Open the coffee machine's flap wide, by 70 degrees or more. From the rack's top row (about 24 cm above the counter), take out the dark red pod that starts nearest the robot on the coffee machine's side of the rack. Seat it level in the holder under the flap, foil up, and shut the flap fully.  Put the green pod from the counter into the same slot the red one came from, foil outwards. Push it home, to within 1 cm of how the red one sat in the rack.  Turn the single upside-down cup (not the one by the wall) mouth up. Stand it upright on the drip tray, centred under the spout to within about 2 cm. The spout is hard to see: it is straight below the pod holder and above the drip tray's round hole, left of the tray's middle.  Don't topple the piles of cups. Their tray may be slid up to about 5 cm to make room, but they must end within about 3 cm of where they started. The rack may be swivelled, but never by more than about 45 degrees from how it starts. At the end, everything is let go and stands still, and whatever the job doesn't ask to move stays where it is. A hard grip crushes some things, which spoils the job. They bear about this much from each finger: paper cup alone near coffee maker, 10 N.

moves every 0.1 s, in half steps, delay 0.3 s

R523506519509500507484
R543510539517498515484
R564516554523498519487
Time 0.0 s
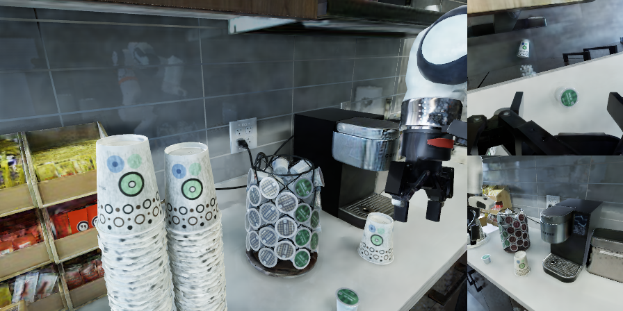C519 R580576362486595471409476465086e637489273

R581518558526498522500
R587518556529498523500
R583518553531496524500
R581516552533496524500
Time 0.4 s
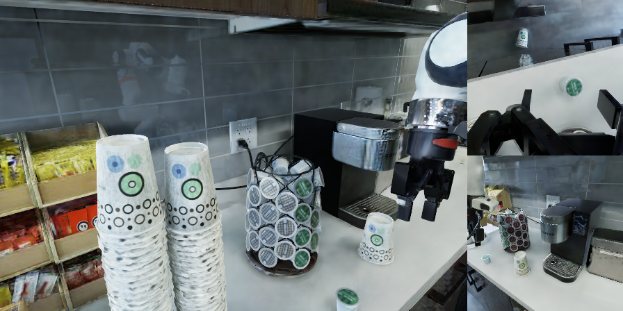C519 R586578369479595477412471463072e639490272

R581516552533496524500
R578516551532496522500
R577516553530496522500
R575516554531496524500
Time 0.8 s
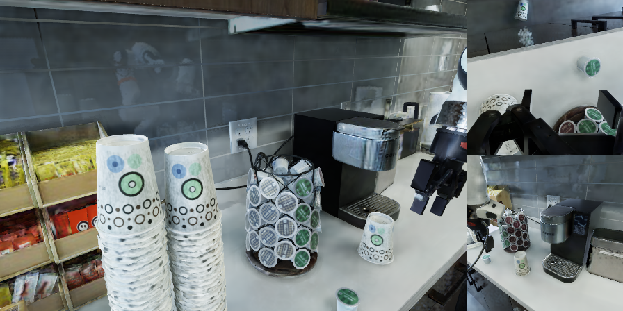C519 R597580378467594490416466458072e642491270

R571516554529496525500
R568514557530496527500
R567514560530496527500
R561516562530496527500
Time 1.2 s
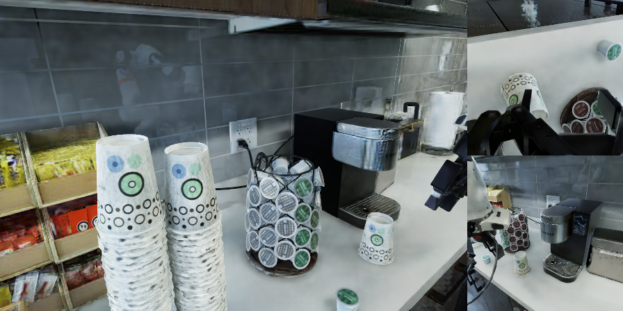C519 R611583388456590505421464451072e646493269

R563518566529496525500
R564516569529498525500
R565512573529498523500
R548506556493534526500
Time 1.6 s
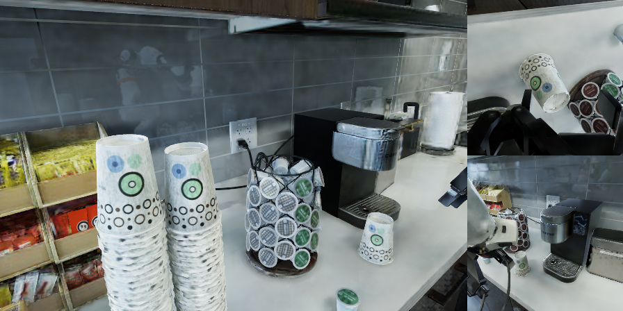C519 R620585395446583515426462445072e650493271

R528500538455570528500
R512496525426596531500
R504496516410608533500
R504496509403614536500
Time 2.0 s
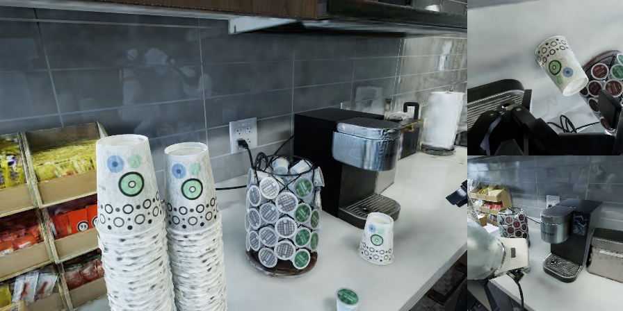C519 R628588402437574524425452454072e652493276

R505498507399616538500
R506498504397618539500
R506496504398618540500
R506496504398620540500
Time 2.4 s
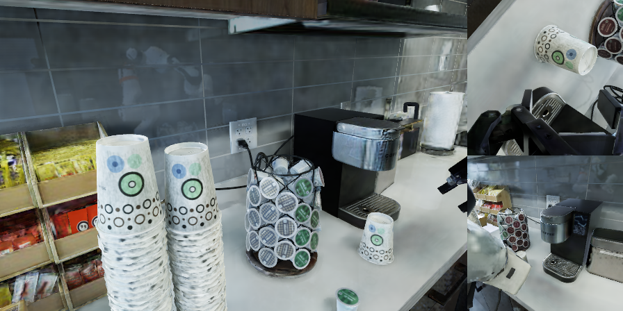C519 R628588403438574525430433524072e646491279

R506494504398620540500
R499504503420584542500
R493514503445552545500
R489526504465528546500
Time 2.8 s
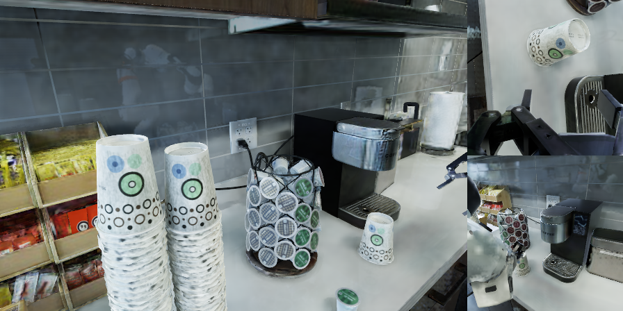C519 R628588403438574525483456588072e640489283

R491534506473516547500
R493536509477510546500
R491534514482508546500
R490536517483506545500
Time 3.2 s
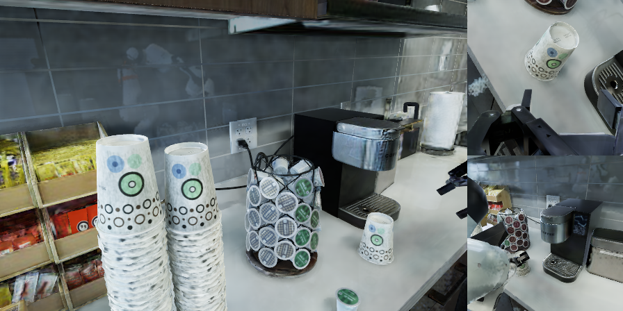C519 R625591402425562523507474596072e637488292

R490538517483506543500
R492538518484504541500
R496536517486504536500
R500530517490504530500
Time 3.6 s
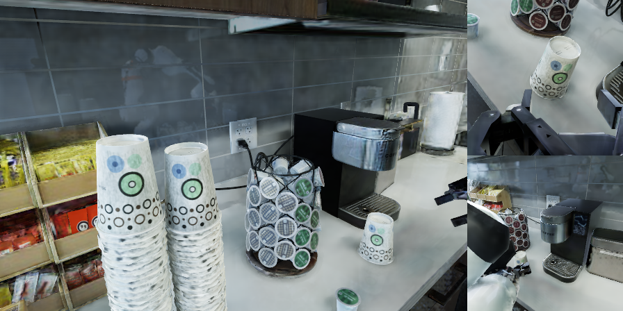C519 R622595401414546521515484597072e634489305

R508520514493502520500
R507512512495502519500
R505506513495502521500
R501506513494504524500
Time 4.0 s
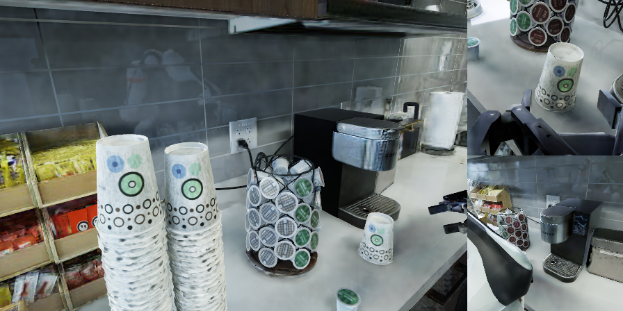C519 R620600402408534520519493598072e629493321

R500510511494504524500
R502510510497504519500
R504506511498502512500
R504498511501502508500
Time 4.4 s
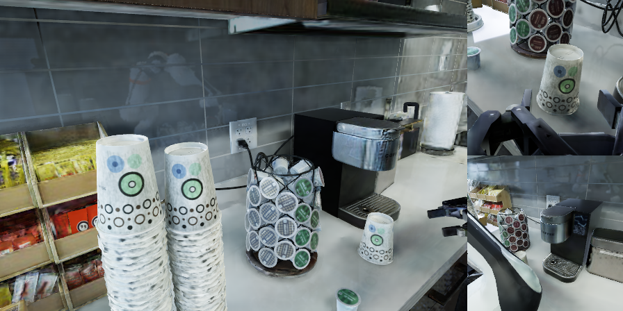C519 R620602402405526520520498598072e628497329

R505492513
R505488513
R504488511
R506492509
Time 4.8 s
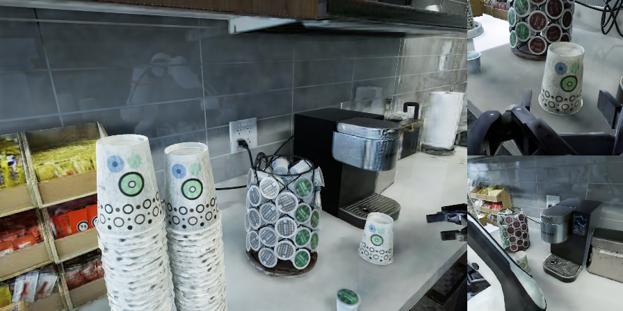C519 R619604402405523520521500598072e627500334

R504496505
hold
hold
hold
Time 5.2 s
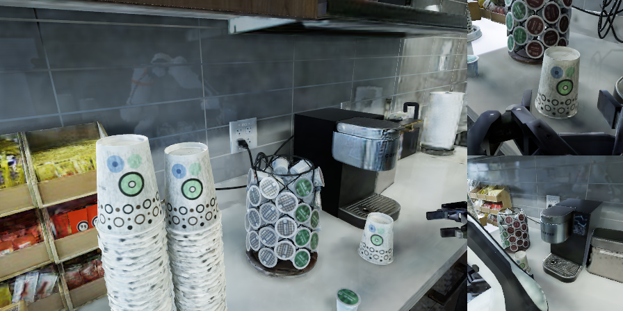C519 R620602403404521521522499598072e628500334

hold
hold
hold
hold
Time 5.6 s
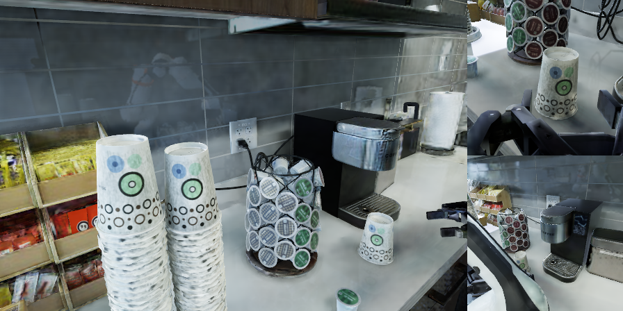C519 R620602404404520521522500598072e628500335

R471504509
R443508518
R435510519498500501500
R418516522
R412520522496500500500
R423518518
R422518516496502500500
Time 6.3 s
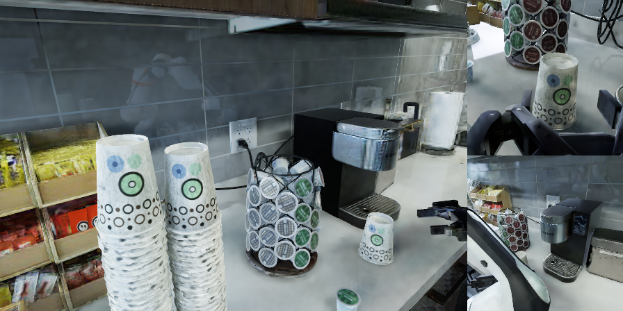C519 R611603408404518520520499598072e626501335

R420518516
R422516514497506497500
R423516511497504497500
R443512503495504498500
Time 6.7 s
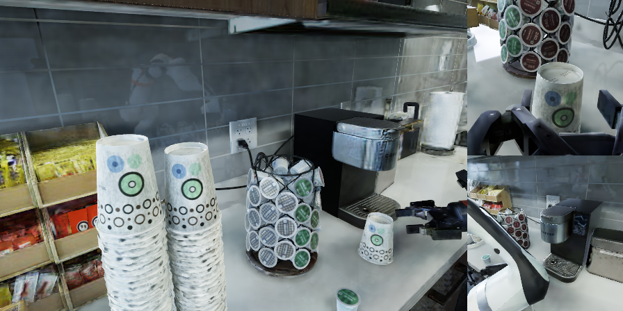C519 R599604411403517519519498598072e622501336

R461520498495504498500
R475528497495506498500
R485530495497506497500
R491536495496504495500
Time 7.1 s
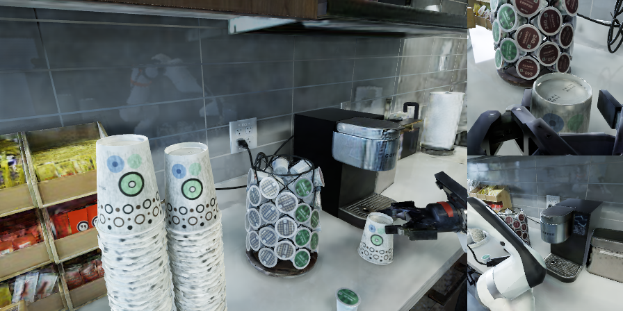C519 R591606413403516519519498598072e619501336

R495536493498504494500
R498536494
R498530494
R498528494
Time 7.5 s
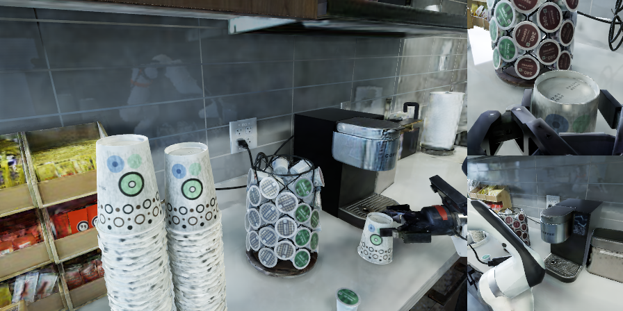C519 R589609413403516520520500598072e618503338

R498526494
R499526496
R499526496
R499522498
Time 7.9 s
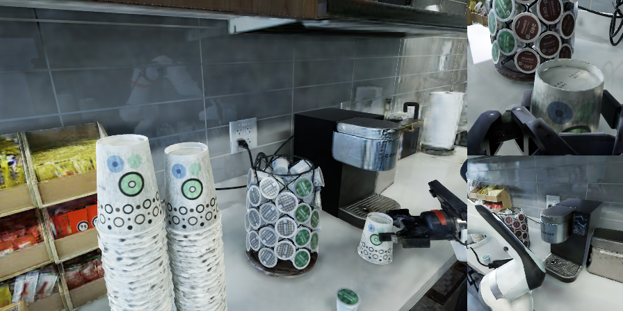C519 R589612413404517520521500598072e617504340

R501516497
R501512497
R502508499
R502508499
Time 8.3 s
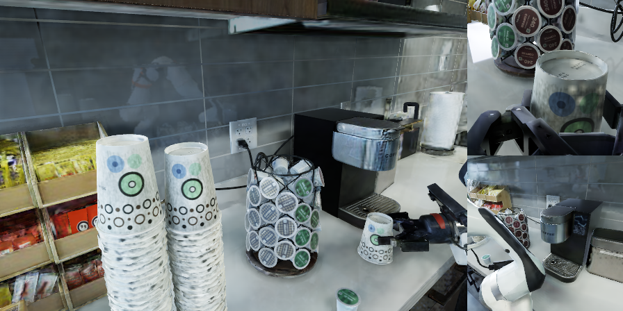C519 R589614413404517521521500598072e617505341

R502508499
R502508499
R502508499
R502508499
R502506499
R502506499
R502506499
R502504499
R502504499
R502504499
R501504497
R501504497
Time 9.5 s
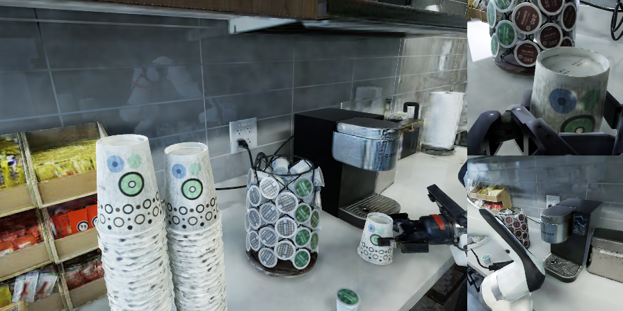C519 R589615413404518521521500598072e617505341

R501504497
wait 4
R501504497
R501506497
R501506497
R501506497
R501506497
R501506497
R501506497
R501506497
R501506497
R501506497
R501506497
R501506497
R501506497
R501506497
R501506497
R501476497
R501446497
R496426489514500499500
R485404478529500497500
R475404465542498496500
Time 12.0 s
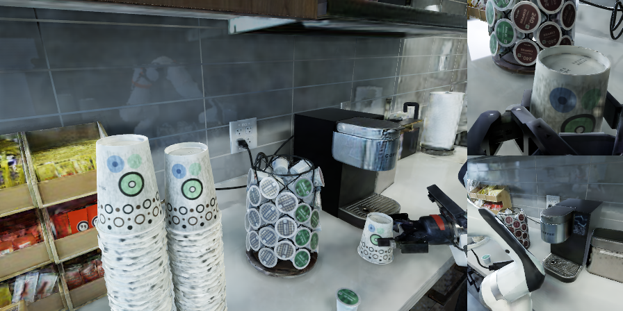C519 R590614414405520523523498597072e618503338

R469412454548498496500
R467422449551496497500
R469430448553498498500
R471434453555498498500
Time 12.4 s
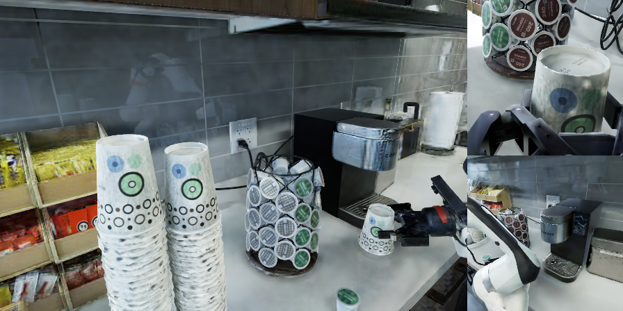C519 R589607413406520527524481595072e620498331

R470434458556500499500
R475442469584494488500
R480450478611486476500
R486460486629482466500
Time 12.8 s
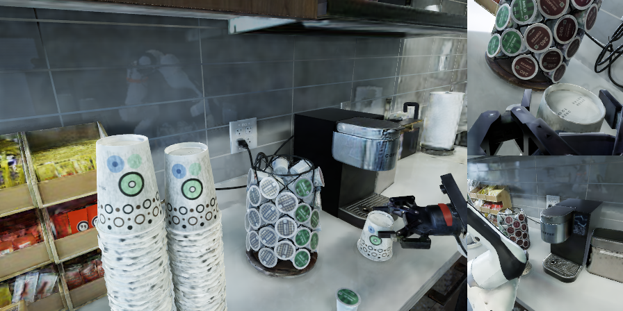C519 R585601407407517532520452585072e623493321

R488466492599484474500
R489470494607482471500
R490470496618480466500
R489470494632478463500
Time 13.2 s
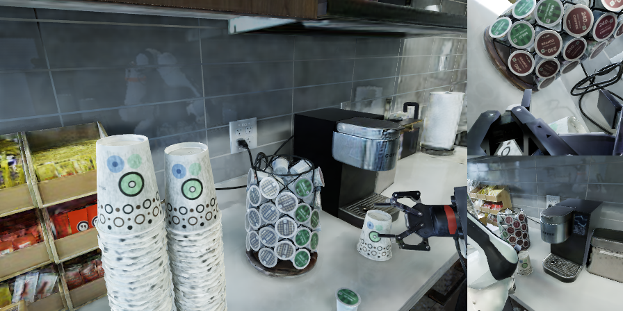C519 R585600406407516533502412548072e625491317

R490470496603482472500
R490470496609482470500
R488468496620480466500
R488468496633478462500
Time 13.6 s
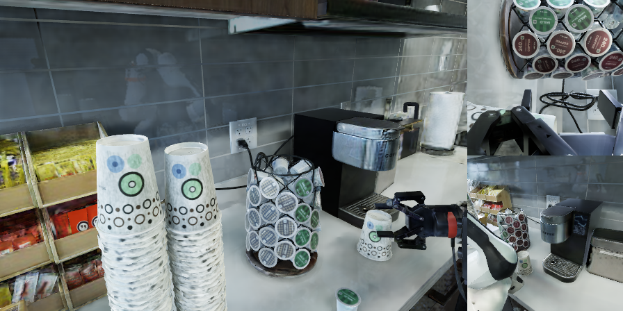C519 R585600406407516533483402499072e625491317

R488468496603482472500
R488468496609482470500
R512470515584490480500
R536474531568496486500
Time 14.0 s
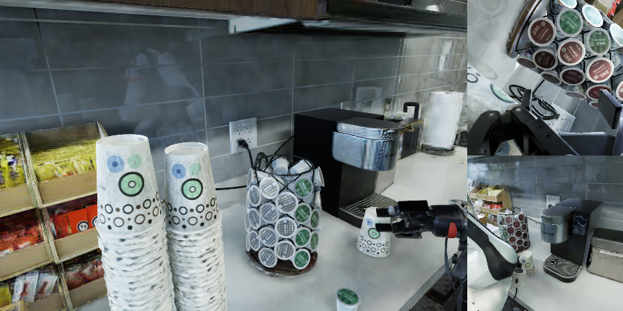C519 R585600406407516533467423445072e625491317

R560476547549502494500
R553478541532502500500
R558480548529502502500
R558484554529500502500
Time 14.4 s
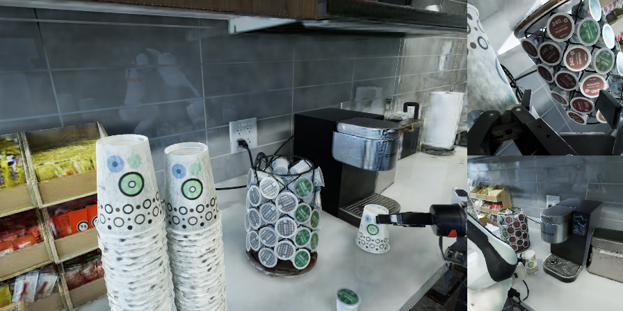C519 R588600408408516537460452422072e625492318

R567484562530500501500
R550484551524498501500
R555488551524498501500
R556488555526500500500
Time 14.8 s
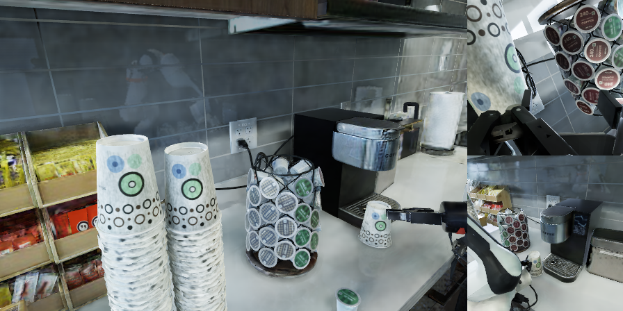C519 R598600414410514542456463418072e625494322

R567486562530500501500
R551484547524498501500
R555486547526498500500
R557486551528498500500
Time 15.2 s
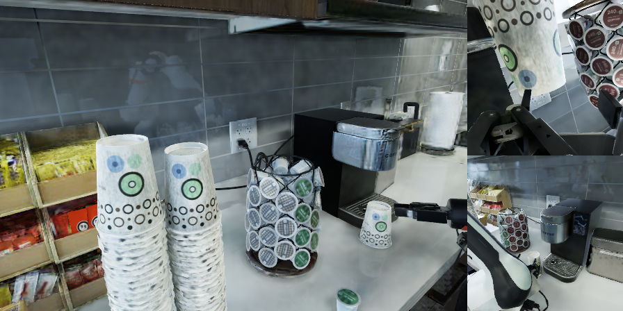C519 R607601422413513547452473417072e625497329

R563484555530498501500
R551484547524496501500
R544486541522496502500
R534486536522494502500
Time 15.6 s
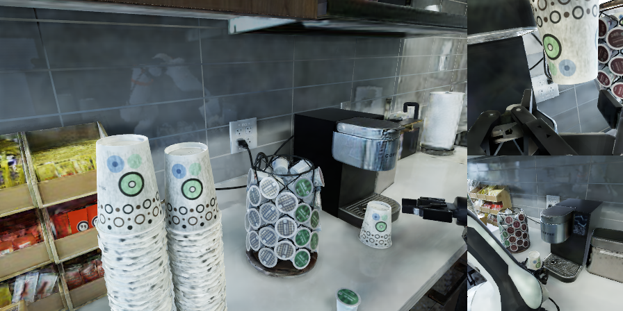C519 R617601429415510552447484416072e626502336

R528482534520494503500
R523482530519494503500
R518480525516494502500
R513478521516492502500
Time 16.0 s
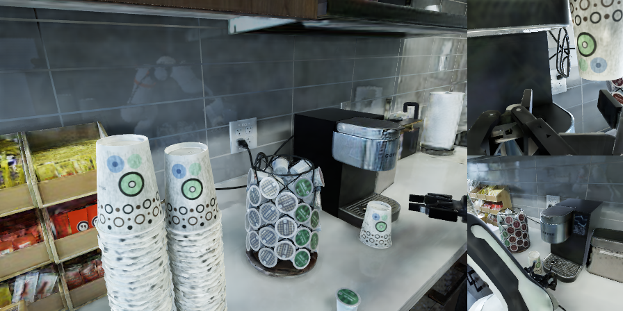C519 R624602434416508554445491417072e627505341

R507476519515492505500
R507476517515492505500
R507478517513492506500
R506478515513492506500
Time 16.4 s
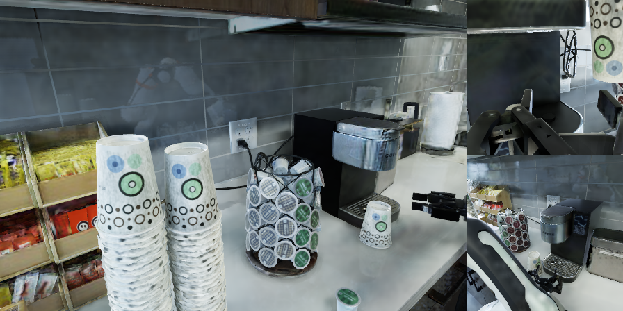C519 R627603436417507555444495417072e628508344

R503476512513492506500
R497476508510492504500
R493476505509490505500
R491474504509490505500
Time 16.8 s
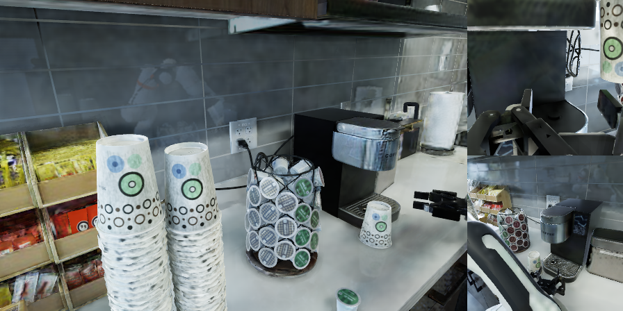C519 R630603438418506556443498418072e629509345

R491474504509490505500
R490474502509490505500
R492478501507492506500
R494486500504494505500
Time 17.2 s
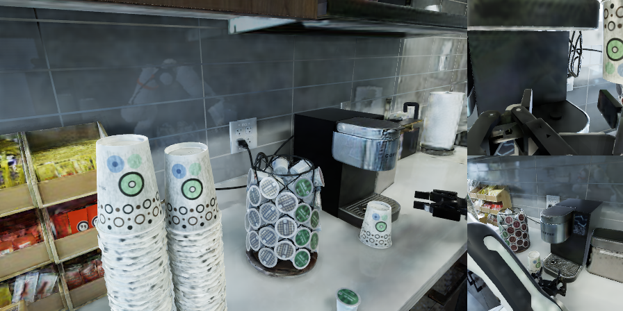C519 R630603439417506556444499417072e629510346

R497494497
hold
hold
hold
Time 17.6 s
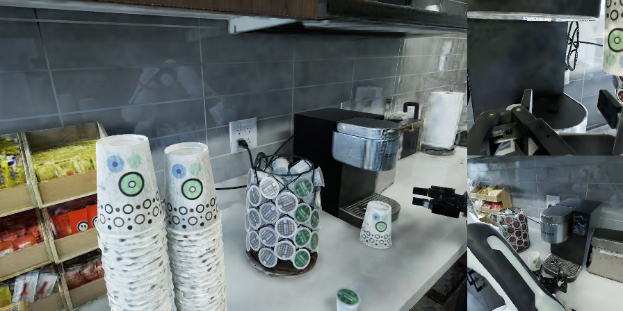C519 R629600439415502553447500415072e629510347

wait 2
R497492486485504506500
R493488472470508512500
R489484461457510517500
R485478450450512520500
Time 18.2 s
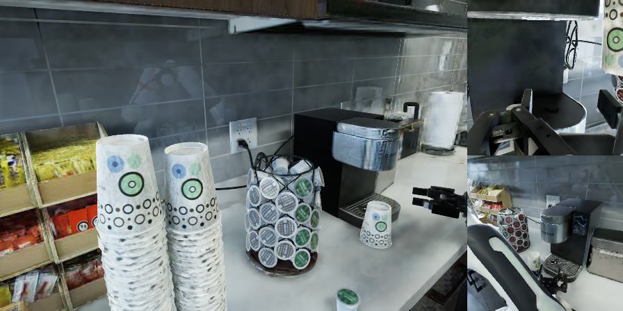C519 R629601439415501553447499415072e629510347

R478472444448514521500
R476470440446514521500
R473470438446516521500
R475472437444516522500
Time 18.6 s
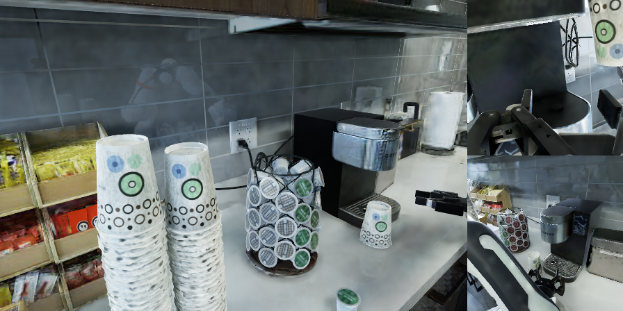C519 R629600435417505556445474421072e629506341

R478476449423516544500
R480480461399518566500
R485488472387518579500
R487496479410514561500
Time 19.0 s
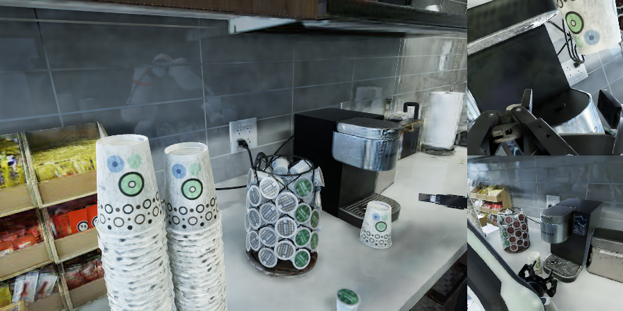C519 R627597429420510559446444437072e629499333

R489502483405514565500
R490502485394516574500
R489502487384518582500
R489500487409514564500
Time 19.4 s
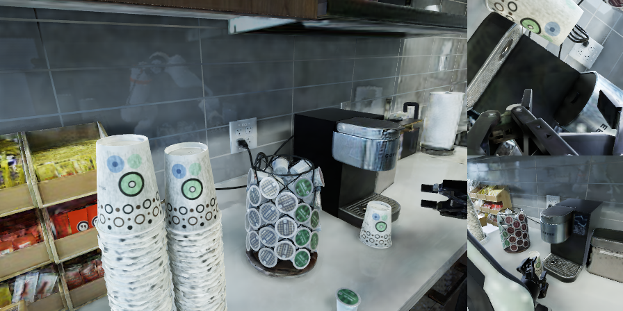C519 R627595428420510560470407477072e629497329

R489500487404514568500
R489500487395516576500
R490500487382518583500
R490500487407514565500
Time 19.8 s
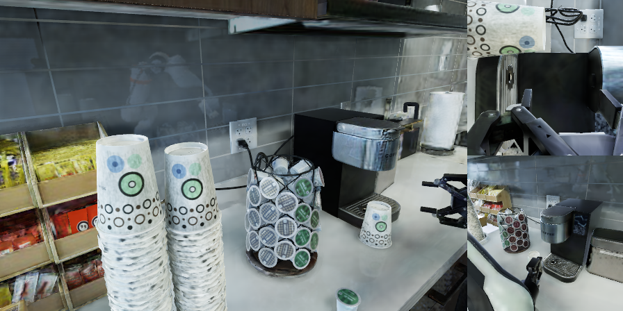C519 R627596428420510560501402518072e629497329

R492498486404514568500
R483504474421516557500
R476510462432520546500
R468516452446522537500
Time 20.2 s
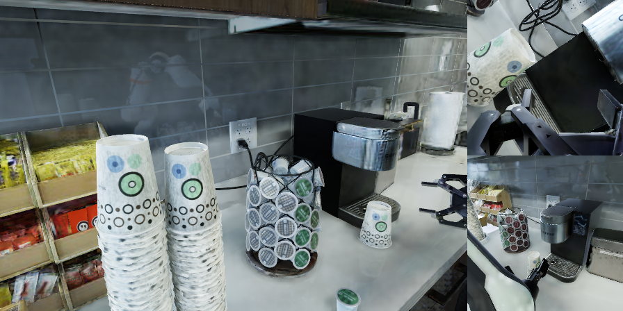C519 R626596428421511560539433563072e629497328

R463514446452524532500
R462510446456526530500
R460510447456528530500
R459510452459526527500
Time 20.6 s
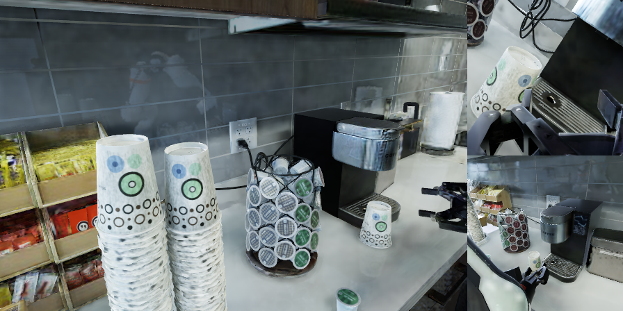C519 R624600423423514563553459574072e630495325

R463508455463524525500
R467506459468520523500
R474500467477516518500
R478502472480514514500
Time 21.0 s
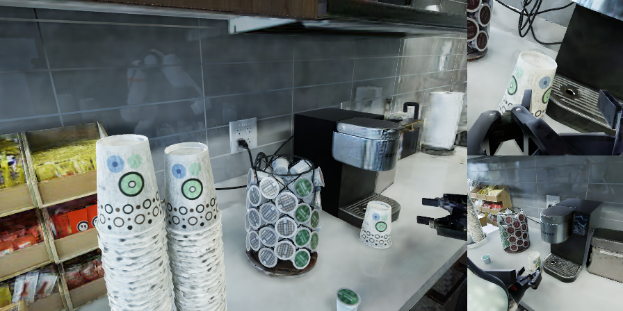C519 R620602418428517567564479574072e630492318

R479502474481514512500
R477504475479514513500
R475504475479514513500
R476504473480512514500
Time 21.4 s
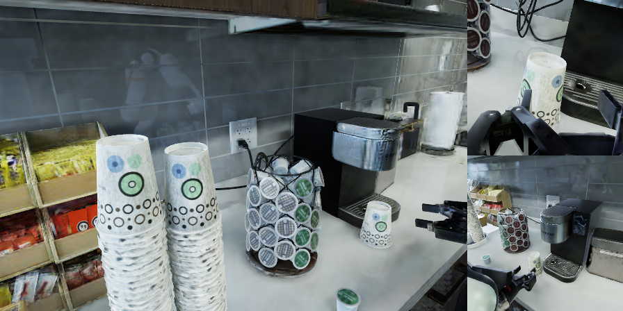C519 R619603416430518569568487572072e630491314

R480502476483510511500
R483502479487510510500
R485500484490508506500
R486500486491506506500
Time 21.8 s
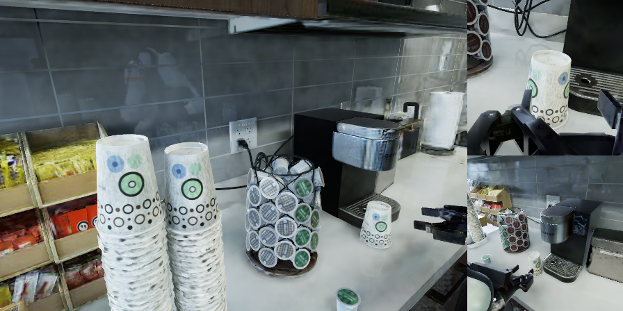C519 R617604413432519571571495570072e631490311

R487500488491506506500
R487500490491506506500
R489498489494504502500
R493496492
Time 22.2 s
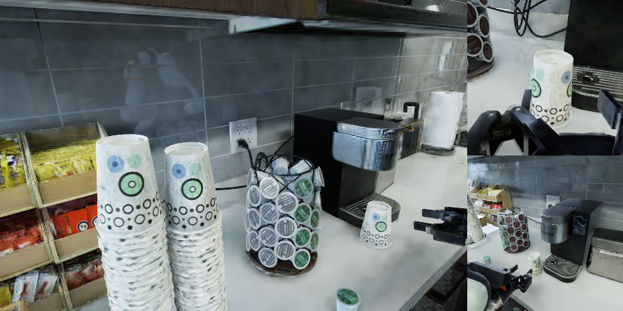C519 R617604413433520571572497569072e631489309

R498496494
hold
hold
R503504503
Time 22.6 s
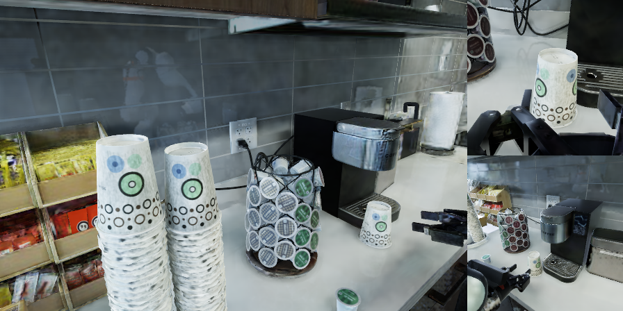C519 R615604411434521572573500568072e631489307

R503504503
R503504503
R503504503
R503504503
R503504503
R503504503
R482508524501500502500
R463510547
R449512557503498503500
R434516567
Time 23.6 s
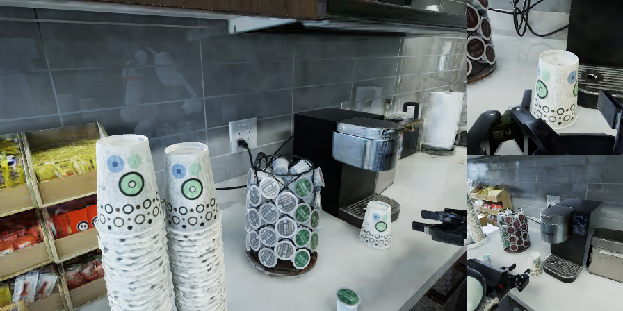C519 R615603412435520573575500567072e630489308

R430518573503496501500
R446516558
R449516557
R453514555
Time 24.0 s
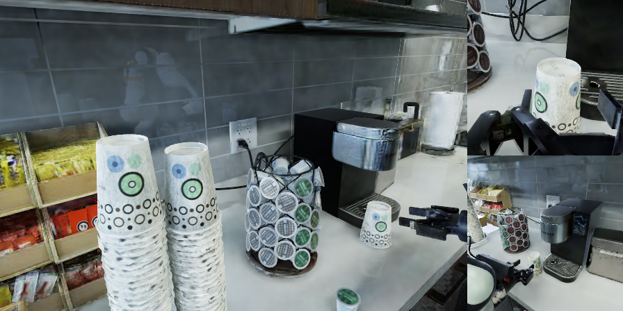C519 R608604420435519573575501566072e628490312

R466508544
R469522536
R477532529
R483532522
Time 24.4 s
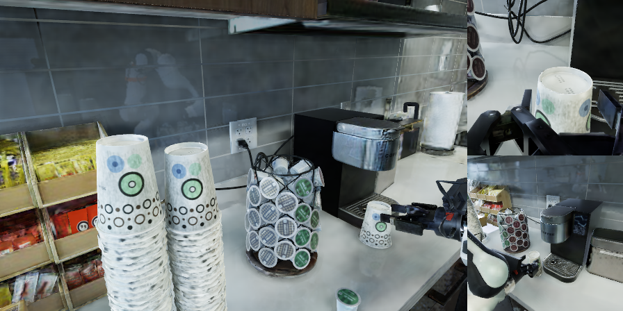C519 R601606427434518573574501567072e623492319

R487532516
R489530511
R492528507
R494520507506496500500
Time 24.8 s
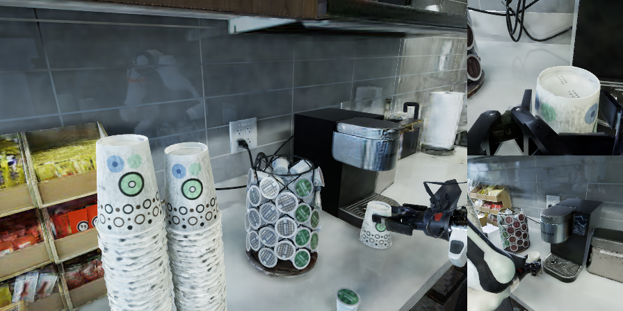C519 R599610430434520573575502567072e621494324

R494518507506496500500
R494518507
R496518506
R496518506
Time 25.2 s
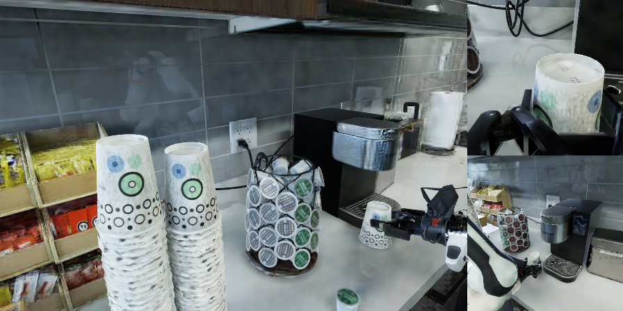C519 R598613430434519572574501567072e619496328

R498514505
R498512505
R499512503
R499512503
